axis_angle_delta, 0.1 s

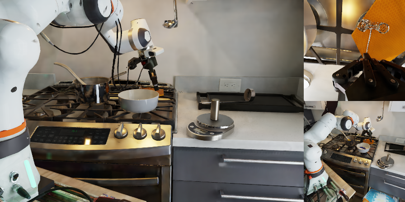R 814 -3 87, 15 -21 -97, 86 51 2, 3. Camera -318 -554 414, 85 43 -30, 45 -89 -1

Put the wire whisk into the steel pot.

position: -1.7 0.4 5.2; rotation: -0.13 0.98 -0.14 1.1; gripper: 0.0
